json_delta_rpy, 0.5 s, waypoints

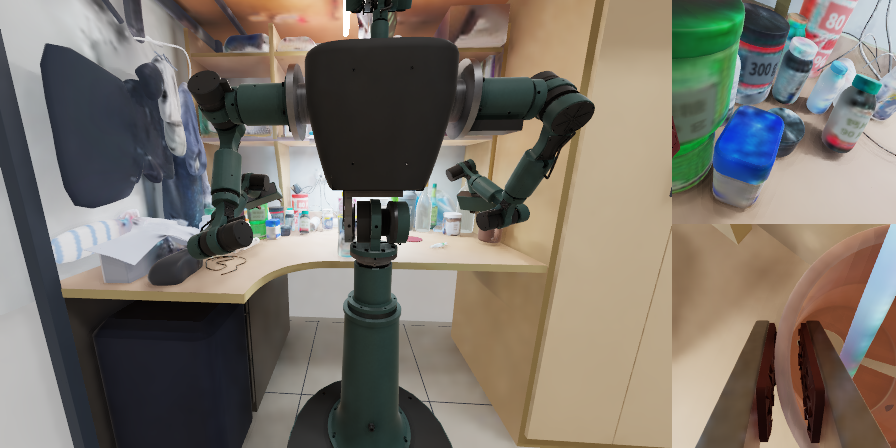R 494 -516 89, 32 -40 -86, -78 -63 1, 8. L 405 407 173, 93 -2 -36, 11 -94 33, 86. Camera -646 57 304, 98 6 -20, 6 -100 0

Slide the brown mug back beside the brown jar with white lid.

{"right": {"position": {"x": 35.4, "y": 48.6, "z": -1.1}, "rotation": {"roll": 0.5, "pitch": 0.0, "yaw": 33.4}, "grip": 0.00}, "left": {"position": {"x": -0.3, "y": 1.0, "z": -2.1}, "rotation": {"roll": 0.0, "pitch": 0.1, "yaw": 0.0}}}
